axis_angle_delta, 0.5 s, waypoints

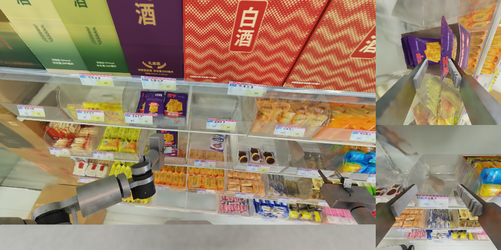R 357 -584 191, 92 -8 -38, -8 -100 0, 60. L 519 114 143, 70 -14 -70, -71 0 -70, 31. Base. Camera 84 2 904, 59 0 -81, 0 -100 0

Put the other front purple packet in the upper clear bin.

right position: 0.0 0.0 0.0; rotation: -0.05 0.98 0.18 0.9; gripper: 5.9
left position: -0.1 -0.2 -0.1; rotation: -1.00 -0.04 0.01 0.2; gripper: 3.0
base: 0.0 0.0 0.0
